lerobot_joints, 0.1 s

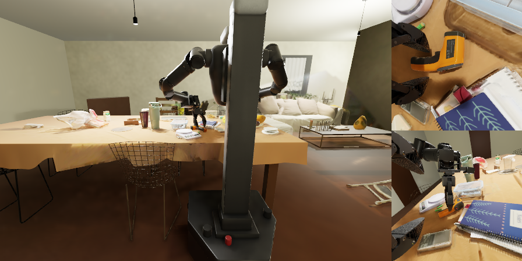R joints -54 -35 60 -64 -155 74 -29, 393 -1 198, -21 87 -45, -12 -48 -87, 92. L joints -35 50 -53 -91 158 30 79, 342 185 33, -20 -25 -95, 49 -86 13, 56. Camera -1075 246 355, 97 -1 -24, -1 -100 0
{"right_j1.pos": -54.3, "right_j2.pos": -34.9, "right_j3.pos": 59.8, "right_j4.pos": -64.5, "right_j5.pos": -154.7, "right_j6.pos": 74.1, "right_j7.pos": -28.7, "right_grip.pos": 100, "left_j1.pos": -35.1, "left_j2.pos": 49.6, "left_j3.pos": -53.0, "left_j4.pos": -91.5, "left_j5.pos": 158.2, "left_j6.pos": 30.1, "left_j7.pos": 78.7, "left_grip.pos": 60}

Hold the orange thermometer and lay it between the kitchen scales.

{"right_j1.pos": -54.3, "right_j2.pos": -34.9, "right_j3.pos": 59.8, "right_j4.pos": -64.5, "right_j5.pos": -154.7, "right_j6.pos": 74.1, "right_j7.pos": -28.7, "right_grip.pos": 100, "left_j1.pos": -35.0, "left_j2.pos": 48.9, "left_j3.pos": -54.4, "left_j4.pos": -90.2, "left_j5.pos": 156.9, "left_j6.pos": 30.0, "left_j7.pos": 77.3, "left_grip.pos": 61}
